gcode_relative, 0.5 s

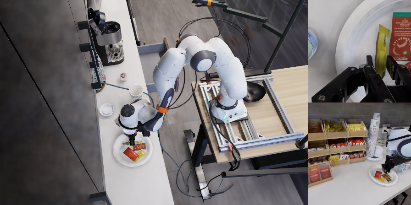R 577 119 23, 1 -1 -100, 2 100 -1, 29. Camera 563 839 1484, -9 -55 -83, -99 16 0

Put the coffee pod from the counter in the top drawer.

G91 G1 X-3.8 Y-3.4 Z91.4 A0.1 B0.0 C-0.1 S28.8
